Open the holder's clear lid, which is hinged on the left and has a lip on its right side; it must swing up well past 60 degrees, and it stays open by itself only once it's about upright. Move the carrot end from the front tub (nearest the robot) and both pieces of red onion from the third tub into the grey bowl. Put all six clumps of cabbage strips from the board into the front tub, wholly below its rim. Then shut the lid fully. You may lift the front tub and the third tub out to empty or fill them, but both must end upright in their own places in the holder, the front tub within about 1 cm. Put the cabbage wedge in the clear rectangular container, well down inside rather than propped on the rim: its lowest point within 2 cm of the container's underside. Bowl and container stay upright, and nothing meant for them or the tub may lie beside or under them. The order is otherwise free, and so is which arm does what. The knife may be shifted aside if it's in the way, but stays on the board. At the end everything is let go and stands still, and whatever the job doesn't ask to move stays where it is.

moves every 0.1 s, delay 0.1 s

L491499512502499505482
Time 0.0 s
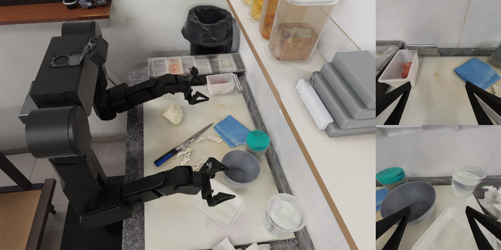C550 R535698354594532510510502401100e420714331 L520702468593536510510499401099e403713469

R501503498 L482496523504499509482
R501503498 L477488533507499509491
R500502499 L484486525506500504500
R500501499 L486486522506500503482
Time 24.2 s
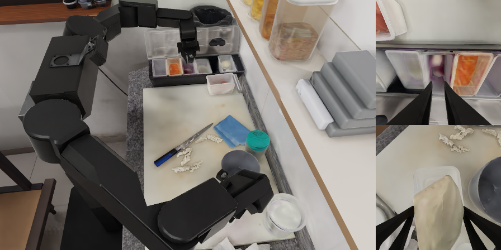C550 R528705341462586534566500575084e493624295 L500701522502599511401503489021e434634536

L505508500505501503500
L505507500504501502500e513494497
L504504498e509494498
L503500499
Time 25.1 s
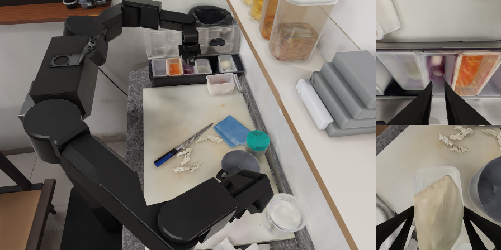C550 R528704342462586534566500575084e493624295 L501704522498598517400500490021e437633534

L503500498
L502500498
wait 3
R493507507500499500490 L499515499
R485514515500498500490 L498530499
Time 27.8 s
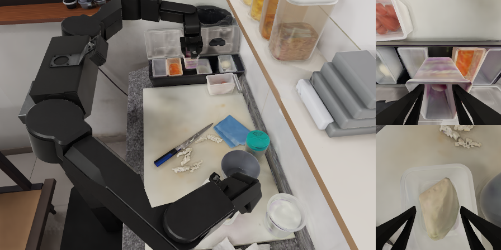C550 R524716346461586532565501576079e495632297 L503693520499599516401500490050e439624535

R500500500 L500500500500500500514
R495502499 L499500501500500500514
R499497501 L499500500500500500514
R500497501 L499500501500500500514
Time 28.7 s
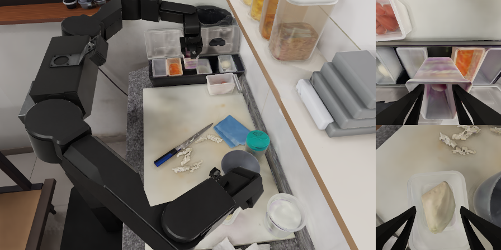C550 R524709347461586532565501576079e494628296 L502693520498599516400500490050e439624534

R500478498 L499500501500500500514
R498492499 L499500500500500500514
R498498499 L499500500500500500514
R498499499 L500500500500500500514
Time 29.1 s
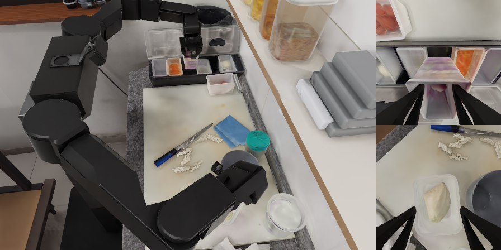C550 R525702347462586533565500576079e493623295 L502693520498599516400500490050e439624534

R498499499 L500500500500500500514
R498499499 L500500500500500500514
R498499499 L500500500500500500514
L500500500500500500514
L500500500500500500514
L500500500500500500514
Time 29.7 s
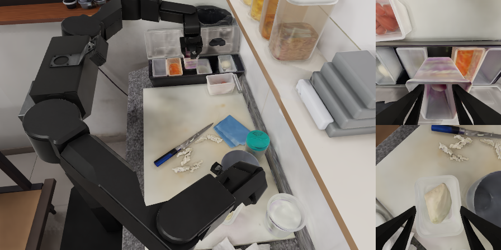C550 R524702346461586534565500576079e492624294 L502693520498599516400500490050e439624534

L500500500500500500514
R497498498500505500500 L502500485499501499514
R494497495501511500500 L504499470498503498514
R493497493502513500500 L503497458496506498514
R493502495501507501500 L502498470497506498514
R494501498502507500493e492501491 L505498469498506498514e510491496
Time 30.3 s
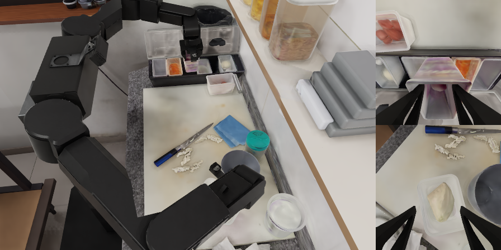C550 R522700344466586539575500566079e488626288 L503692512501599514400502491050e440624534

R493499498501510500493e488501488 L506497464498505497514e512490495
R494499488499512499500 L505495456498508497514
R497498493501509500500 L503497467497507498514
R495503493500508501500 L503497469497506498514
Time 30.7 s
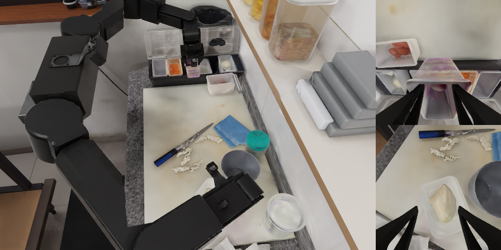C550 R520699343472585544583498556072e483627283 L505692501505599511400506495050e443622533

R494501496501511501500e490491490 L505496466497504497514
R493502491501513501500e486486487 L504497454496507498514
R495502484497507500500 L502498465497507499514e516495493
R494500492499507500492 L502498468497506498514e514494493
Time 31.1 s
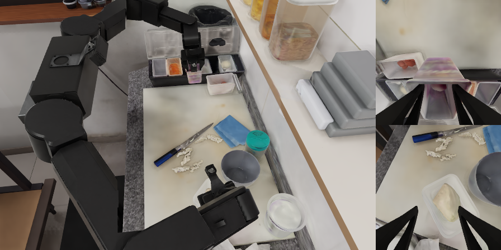C550 R517699341477584549590499543072e479625279 L506691489508599506400508498050e447623531

R494498497500510499492 L503496468499505497514
R491498493500511500500 L504496456497507497514
R493500491500507501500 L503496466497507498514
R494500494499506500496 L501497469497506498514
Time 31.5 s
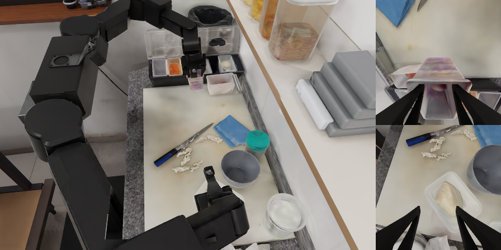C550 R515698339485584553596499529064e473623275 L508691478512599503401512503050e452622529

R494499496500510499500 L503496467497504498514
R489497493501511500500 L503496456496506497514e522499487
R492499491500507501500 L502496465497506498514
R492500496500506501500 L499496470499507498514
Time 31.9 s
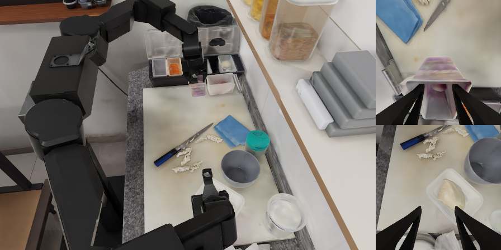C550 R513697337493583555599499515060e467621271 L510690466515599498401515505050e458623525

R493498498500510500500 L502496468498505497514
R488498494500511500500 L503496456497507497514
R491500493500507501500 L500498467497506499514
R491500496500506501492 L500497470497505498514
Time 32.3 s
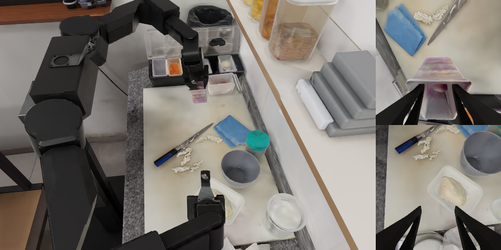C550 R511695335501583556600498501060e460620267 L511689455518598496402518510050e464623521

R492500498501510501492 L502497467497504497514e517499486
R487499494501511501500 L502496456496507497514e524499480
R489503493499507501500 L498497467498507499514
R488503497500506502496 L500496472498505498514
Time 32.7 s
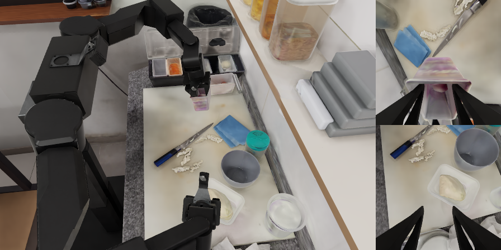C550 R509694333509582556599498487051e454619264 L512688443520597490403521513050e470624516

R489501498501510502500 L503496469498504497514
R486501493500512502500 L502496458497506496514
R488503494500506502500 L499498467497505498513
R489503498501505502500 L498497471497505499514
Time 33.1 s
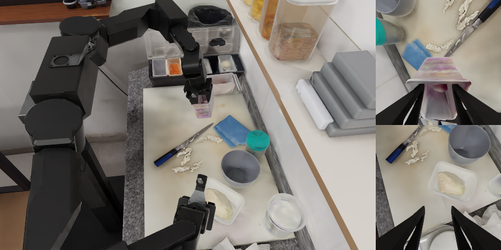C550 R507693331517582555596499473047e447617262 L514688432524596487405525516050e476625510

R491502496500510501500 L501497467497504498514
R485501494500512502500 L503496456496505497513
R487503496500507502500 L501497468497505498513
R488502498501505501492 L502497473497503498514
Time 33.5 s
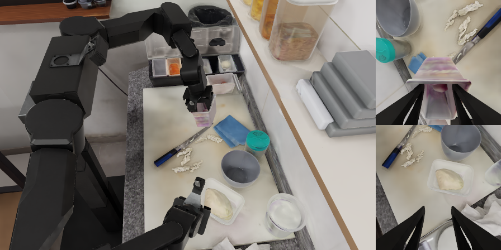C550 R504692329524582552591499460047e441616261 L514687420525595483406529521050e482626503

R490501497501509501492 L507497470497502497514e514500479
R486501494501512502500 L506497459496504498513e519501471
R488503497500507502500 L502498471498504499513
R491503501 L505498476499502498514
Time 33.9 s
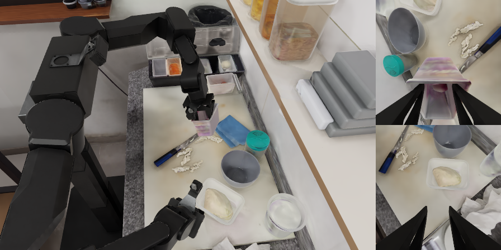C550 R502691327531581550585499448039e436615260 L514686408527594477408532523050e487627495

R496503502 L509498472498502497514
R498503501 L507497463497504497513
R498503501 L502498470498503499513
R498503501 L504499479498501499514
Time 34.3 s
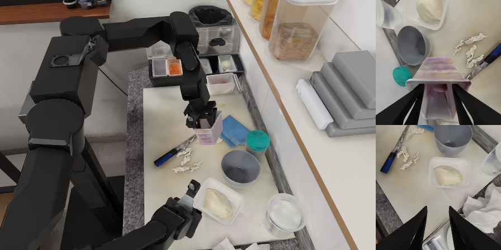C550 R501691327531581550585500447039e435615259 L516685398529592474410536526050e491628487

R499503501 L506499482498500499513
L504499480498501499513
L502498480498502499513
L502498484498501499513
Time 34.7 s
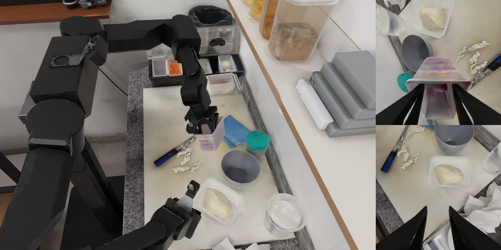C550 R500692327530581550585501447039e435615260 L517685392530591472411538527050e493629482

L503498487498501499513
L503498488498501500513
L503498488499500500513
L503498488499500499513
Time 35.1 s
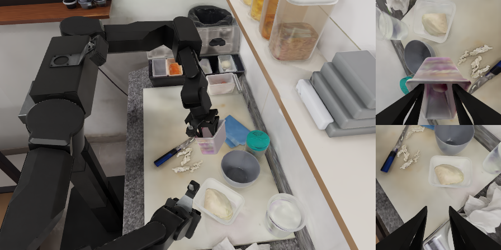C550 R500692327530582549585501447039e435615260 L517685389531590470412539528050e495629480

L501498487499501499513
L501498491499501500513
L502498494499500500513e501506497
L502498496499499500513e500506498
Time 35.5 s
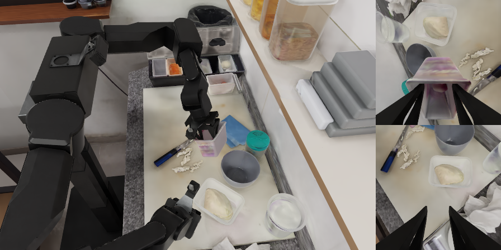C550 R500692327530582549585501447039e435615260 L518685386531590470413540529050e495629477

L501499496499499500513
L501499496499500500513
L501498496499500500513
L501499497499500500513
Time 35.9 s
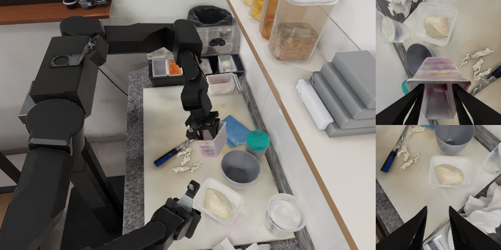C550 R500692327530582550585501447039e435615260 L518685386531590469413540528050e495630478

L500499498500500500513
L500500499500500500513
L500500499500500500513
L500500500500500500513
L500500500500500500513
L500500500500500500513
L511500489496500498513
L521499478492500496513
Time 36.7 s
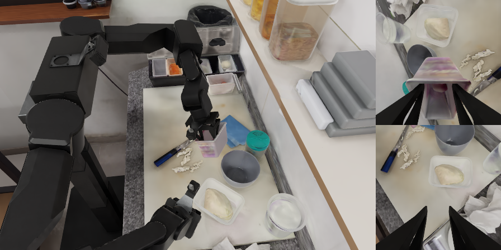C550 R500692327530582550585501447039e435615260 L519684384532589468413541528050e495631476

L520500479493499497513
L520500480493499497513
L524499478492500496513
L521499482494499497513
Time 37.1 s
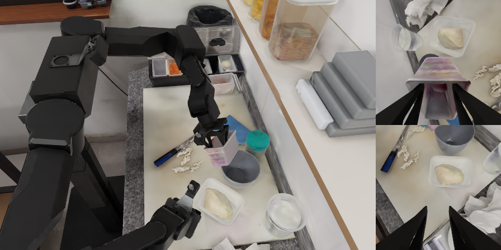C550 R500692327530582550585501447039e435615260 L527684375537583458416549523051e497633472

L521499481494499497513
L524499477491499496513
L521501481493498498513e502511485
L513501486491499496513
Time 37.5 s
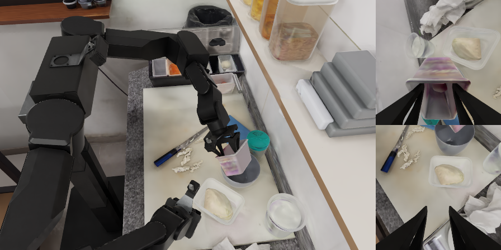C550 R500692327530582550585501447039e435615260 L535683366541575449419556517051e498636466

L510500487485500493513
L506503489484500493513
L505504492485499493513
L502503498484500493513
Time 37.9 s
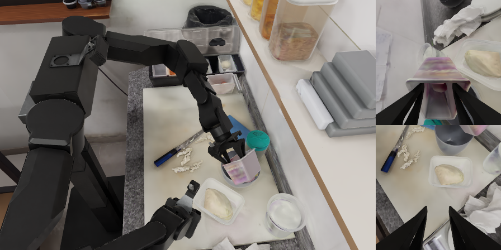C550 R500692327530582550585501447039e435615260 L540683359549558435426567504051e496645465

L500502503484500493513
L498504510485499493513
L496503510484500493513
L493502510484501493513
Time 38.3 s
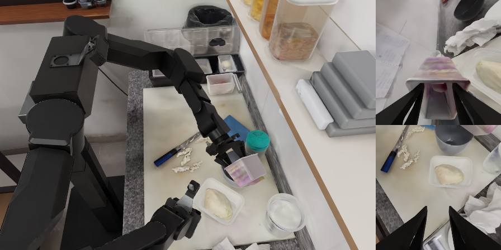C550 R500692327530582550585501447039e435615260 L541683357555534424435574486051e492656467

L493502512484500492513
L493501513484500492513e480532513
L494502513485500493513e479531510
L496500513486499495513
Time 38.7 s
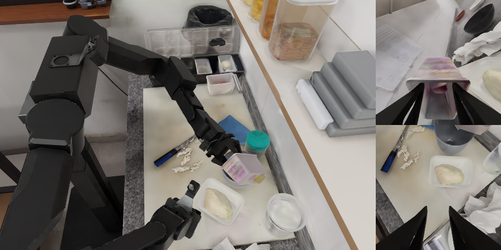C550 R500692327530582550585501447039e435615260 L539683359557508418444577468051e486668471

L500502514490498495513
L503503515492498495513
L504506515493498496513
L501509514493498497513
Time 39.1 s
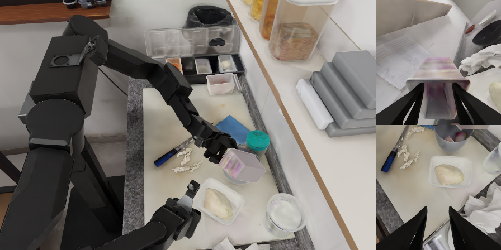C550 R500692327530582550585501447039e435615260 L537680361556488418450574455051e481676471

L500509513493499497513
L500507513493499496513
L501506513493498496513
L499507511493499497513
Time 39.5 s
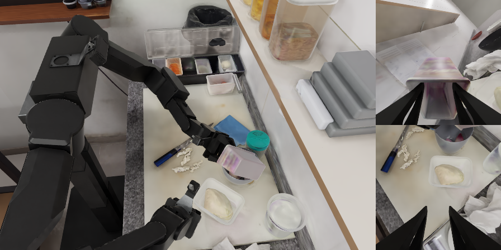C550 R500692327530582550585501447039e435615260 L536681365555474421455571445051e477681470

L498507510494499497513
L499505507496499498513
L498504505495500498513
L497502506492500496513
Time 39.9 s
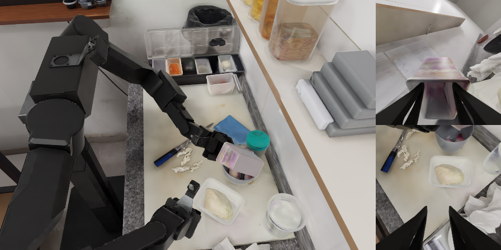C550 R500692327530582550585501447039e435615260 L536682368555464424459568439051e473685470

L498504504494499498513
L499506501498500501513
L500501501499500500513
L501499501500500500513
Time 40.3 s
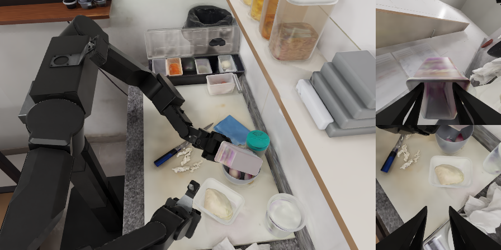C550 R500692327530582550585501447039e435615260 L535683370554458427462565434051e471688469

L500500500500500500513
L500499500500500500513
L500500500500500500513
L500495497507501504513
L502491495514500508513
L497475497515503504513
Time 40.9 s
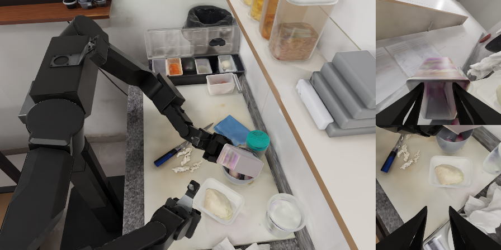C550 R500692327530582550585501447039e435615260 L537686368558468425457567439051e473686470

L497475500515503504513
L497480499516502506513
L496481495515502507513
L496479498515502506513
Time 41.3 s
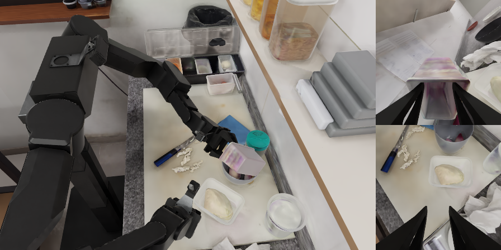C550 R500692327530582550585501447039e435615260 L538680366559494420448574456051e480674475

L497481502516502505513
L494488520513501505513
L491495535510499506513
L490501541509497506513e487492536
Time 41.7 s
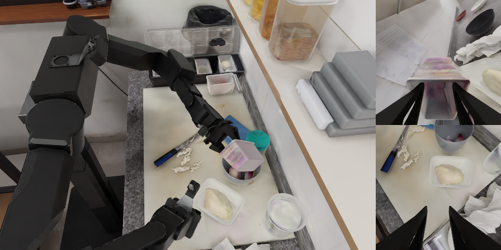C550 R500692327530582550585501447039e435615260 L537674368558517420439574472051e485663480

L490500539507497505513e486493534
L488494536504498505513
L487499539507499505513
L494496529505499502513
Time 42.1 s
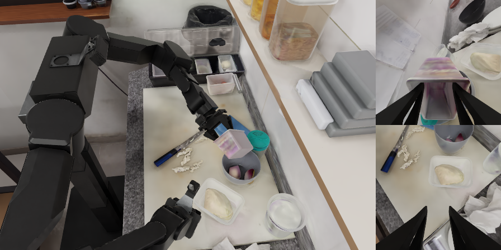C550 R500692327530582550585501447039e435615260 L533678382557532425432570478051e481660491

L495494528505499501513
L490497532506498504513
L489497542508497505513
L495496532505498502513
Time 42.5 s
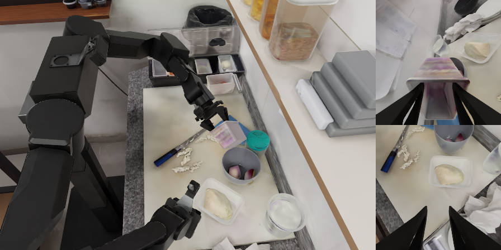C550 R500692327530582550585501447039e435615260 L531679393556543429427566483051e478655499

L494494528504499501513e486493520
L489498531506499504513e484492521
L489498540507497505513
L494500532506497503513
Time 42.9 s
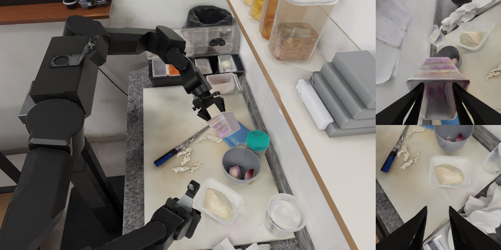C550 R500692327530582550585501447039e435615260 L528679404554552434423563487051e473651507

L494496528505498502513
L489498531506499505513
L490499542508497505513
L496499533506497502513
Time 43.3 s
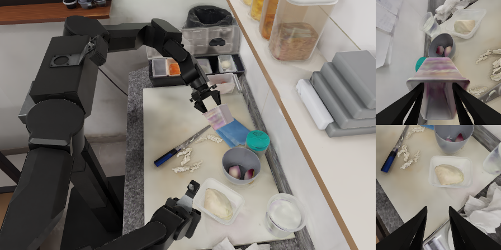C550 R500692327530582550585501447039e435615260 L525681416551562441419557490051e468646514

L493499528506498502513
L488501531507499505513
L489500541508498505513
L494501533506497503513e482491514
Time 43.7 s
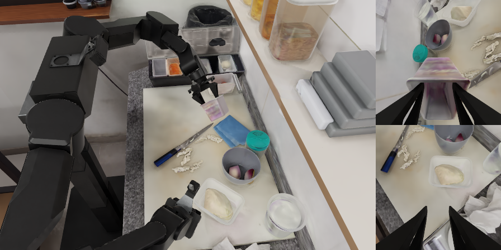C550 R500692327530582550585501447039e435615260 L523681427548570447415553492051e463641520

L493501529506497504513e484494512
L491502532507497506513
L493502542508496505513
L497499534506496503513
